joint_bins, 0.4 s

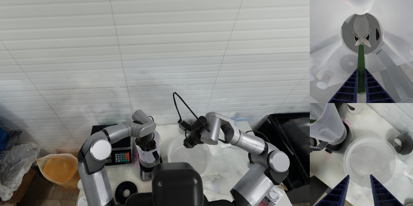R joints -102 -80 51 -117 -108 92 -61, 355 -159 410, 32 20 -92, 64 -77 6, 44. L joints 45 171 65 -88 -46 -74 -120, 368 86 304, -3 2 -100, -38 -92 0, 16. Camera -66 39 1222, 67 -3 -74, -6 -100 -2

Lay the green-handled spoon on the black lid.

128 128 128 128 128 128 128 110 103 112 132 114 128 119 119 0
